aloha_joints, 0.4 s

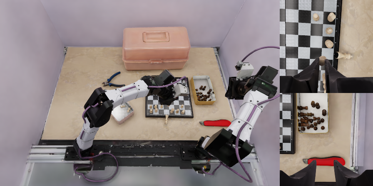R joints -39 69 74 -64 -22 -34, 236 -430 232, 60 -1 -80, 2 -100 2, 31. L joints -56 120 101 -36 20 24, 248 -152 113, -1 -64 -76, -100 -4 4, 10. Camera -162 13 956, 49 0 -87, -1 -100 0
[-0.985, 2.096, 1.767, -0.621, 0.358, 0.421, 0.11, -0.673, 1.201, 1.299, -1.122, -0.383, -0.589, 0.34]

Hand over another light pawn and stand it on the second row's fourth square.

[-0.975, 2.139, 1.633, -0.419, 0.303, 0.416, 0.00, -0.675, 1.230, 1.305, -1.142, -0.369, -0.573, 0.36]
